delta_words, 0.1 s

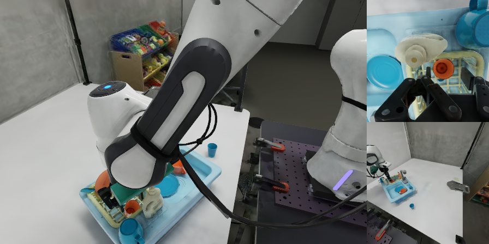R -143 509 354, -1 100 0, -76 0 -65, 56. Camera 640, 0 57 82, 100 0 0

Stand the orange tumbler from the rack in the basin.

R left 5 down 21 tipaway 0 close 1
